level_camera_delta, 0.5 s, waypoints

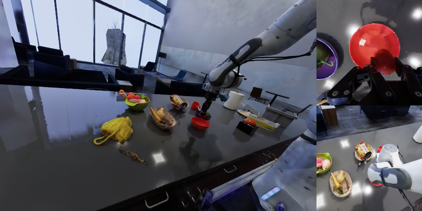R 400 303 723, 2 100 0, -63 1 -78, 38. Camera 425, 9 40 91, 98 -22 0

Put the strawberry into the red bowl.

R508518511500508502462
